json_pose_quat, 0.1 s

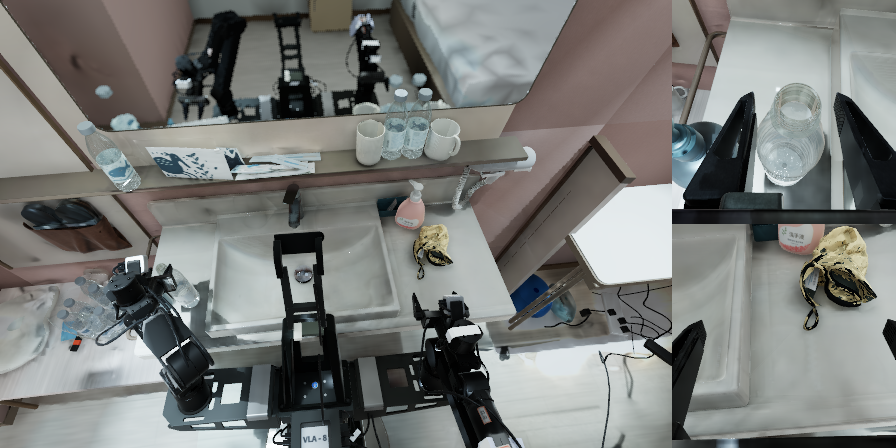R 137 -337 199, 95 1 -30, -1 -100 -5, 105. L 259 408 235, 90 11 -42, 13 -99 0, 46. Camera -195 -47 1055, 57 -4 -82, -7 -100 0
{"right": {"position": [0.137, -0.337, 0.199], "rotation": [0.019, -0.805, 0.020, -0.592], "gripper": 0.105}, "left": {"position": [0.259, 0.408, 0.235], "rotation": [0.034, -0.840, -0.053, -0.539], "gripper": 0.046}}

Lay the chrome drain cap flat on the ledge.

{"left": {"position": [0.259, 0.408, 0.238], "rotation": [0.036, -0.839, -0.053, -0.541], "gripper": 0.050}}
